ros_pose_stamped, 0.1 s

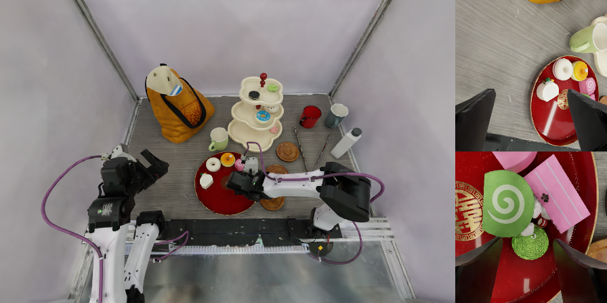R 177 -51 27, 59 3 -81, 4 -100 0, 60. L 175 289 217, 80 1 -60, 36 -81 47, 86. Camera -116 16 854, 50 2 -87, -1 -100 -2
right_pose: {position: {x: 0.1765, y: -0.0507, z: 0.0273}, orientation: {x: -0.951, y: -0.017, z: -0.308, w: 0.008}}
right_gripper: {position: 0.0599}
left_pose: {position: {x: 0.1751, y: 0.2895, z: 0.2171}, orientation: {x: 0.849, y: 0.281, z: 0.427, w: 0.135}}
left_gripper: {position: 0.0864}

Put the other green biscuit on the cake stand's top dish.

right_pose: {position: {x: 0.1741, y: -0.0530, z: 0.0225}, orientation: {x: -0.953, y: -0.021, z: -0.301, w: 0.010}}
right_gripper: {position: 0.0609}
left_pose: {position: {x: 0.1751, y: 0.2893, z: 0.2173}, orientation: {x: 0.849, y: 0.280, z: 0.428, w: 0.135}}
